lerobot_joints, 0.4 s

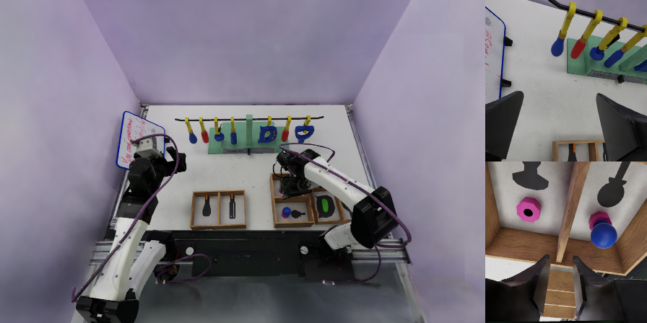R joints 32 83 61 -69 5 112, 199 -153 94, 3 -7 -100, -98 -20 -2, 26. L joints -7 38 40 -18 -2 -18, 279 267 254, 96 -8 -26, 0 -96 28, 88. Camera -165 7 950, 52 1 -86, 0 -100 -1
{"right_j1.pos": 32.4, "right_j2.pos": 83.1, "right_j3.pos": 61.0, "right_j4.pos": -68.7, "right_j5.pos": 4.7, "right_j6.pos": 111.7, "right_grip.pos": 29, "left_j1.pos": -7.1, "left_j2.pos": 38.3, "left_j3.pos": 40.3, "left_j4.pos": -17.5, "left_j5.pos": -2.3, "left_j6.pos": -18.1, "left_grip.pos": 100}

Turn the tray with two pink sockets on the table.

{"right_j1.pos": 28.4, "right_j2.pos": 81.6, "right_j3.pos": 59.5, "right_j4.pos": -70.3, "right_j5.pos": 4.2, "right_j6.pos": 114.3, "right_grip.pos": 29, "left_j1.pos": -7.1, "left_j2.pos": 38.3, "left_j3.pos": 40.3, "left_j4.pos": -17.5, "left_j5.pos": -2.3, "left_j6.pos": -18.1, "left_grip.pos": 100}
